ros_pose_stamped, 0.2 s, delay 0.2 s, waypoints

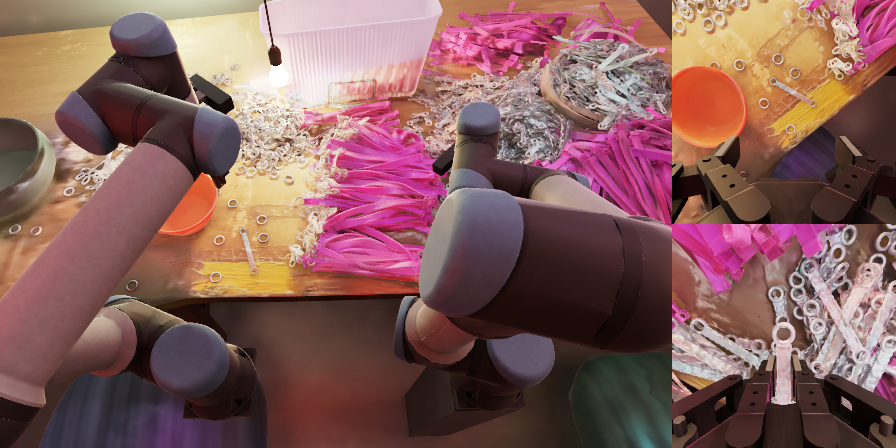R 352 -302 110, -6 -21 -98, 67 -73 12, 13. L 331 272 315, -1 0 -100, -67 -74 1, 85. Camera -172 20 942, 51 0 -86, -3 -100 -2
right_pose: {position: {x: 0.3521, y: -0.3020, z: 0.1096}, orientation: {x: 0.928, y: 0.356, z: -0.067, w: 0.089}}
right_gripper: {position: 0.0127}
left_pose: {position: {x: 0.3314, y: 0.2722, z: 0.3155}, orientation: {x: 0.932, y: -0.362, z: -0.004, w: 0.003}}
left_gripper: {position: 0.0850}

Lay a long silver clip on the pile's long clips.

right_pose: {position: {x: 0.2744, y: -0.2604, z: 0.0848}, orientation: {x: 0.849, y: 0.529, z: -0.008, w: 0.004}}
right_gripper: {position: 0.0000}
left_pose: {position: {x: 0.3313, y: 0.2722, z: 0.3154}, orientation: {x: 0.932, y: -0.362, z: -0.004, w: 0.003}}
